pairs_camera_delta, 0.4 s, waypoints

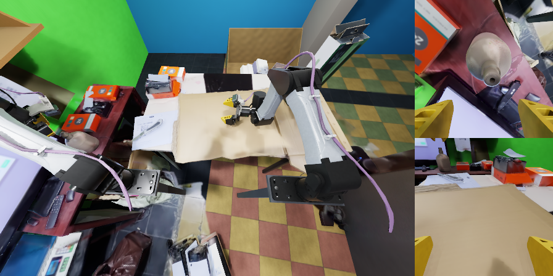R 92 -150 704, -97 -10 22, 18 -89 42, 93. L -686 -42 557, 4 43 90, 72 61 -32, 64. Camera 640, -2 -42 -91

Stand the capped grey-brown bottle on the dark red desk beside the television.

done
